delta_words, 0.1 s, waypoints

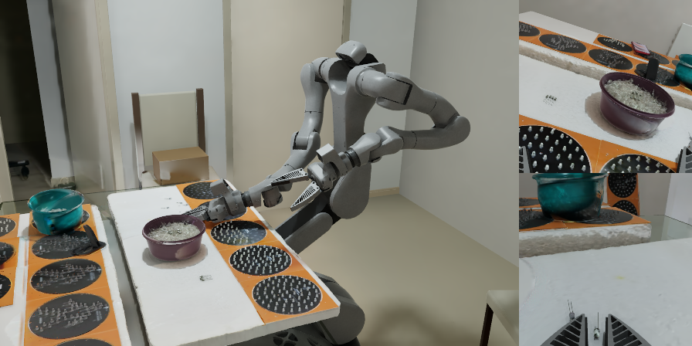R -281 788 1677, -95 31 -1, -2 0 100, 15. L 76 636 1536, -87 37 -33, -44 -29 85, 119. Camera 840, 0 34 94, 100 0 0

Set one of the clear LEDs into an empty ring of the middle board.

R right 1 down 1 near 1 tipaway 0 open 1
